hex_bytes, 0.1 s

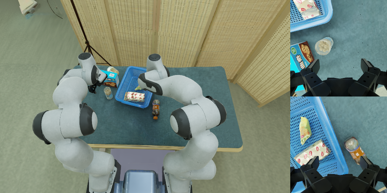R 55 1060 656, 0 100 0, 79 0 -61, 85. L -328 1043 647, 0 100 -1, -47 -1 -88, 85. Camera 1264, 0 88 48, 100 0 0

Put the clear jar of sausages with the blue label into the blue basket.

78392478C80080080000082974E8C67F77F683D002
